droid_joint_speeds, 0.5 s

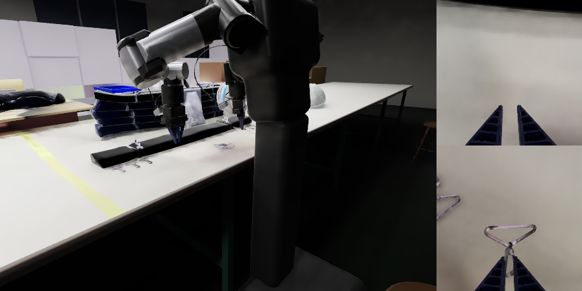R joints -62 -54 73 -123 -65 87 -34, 239 -163 69, -1 -5 -100, 47 -88 4, 10. L joints -48 57 -53 -112 64 88 23, 302 193 70, 0 0 -100, 9 -100 0, 18. Camera -503 790 372, 65 -69 -31, -73 -69 -1

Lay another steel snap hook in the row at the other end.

[0.03, -0.31, -0.12, 0.60, -0.20, -0.16, -0.41, 1.00, -0.24, -0.82, -0.25, 0.06, -0.26, 0.34, -0.82, 0.83]
